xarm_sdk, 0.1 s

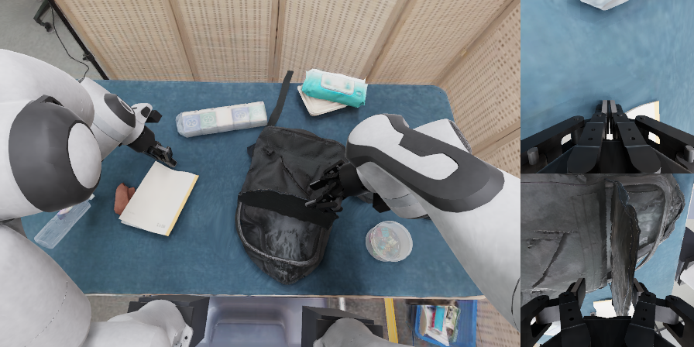R 352 -120 172, -11 57 -81, -94 21 27, 50. L 468 311 21, -14 -46 -88, -21 -85 48, 1. Camera 135 1 841, 36 2 -93, 9 -100 1
right.set_servo_cartesian([352.2, -120.4, 172.1, 161.5, 31.0, -112.3])
right.set_gripper_position(499)
left.set_servo_cartesian([468.3, 310.8, 21.4, 151.5, 1.2, -14.7])
left.set_gripper_position(13)

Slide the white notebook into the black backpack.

right.set_servo_cartesian([352.5, -120.5, 172.1, 161.5, 30.9, -112.4])
right.set_gripper_position(500)
left.set_servo_cartesian([443.9, 316.8, 20.5, 151.9, 0.4, -14.5])
left.set_gripper_position(0)
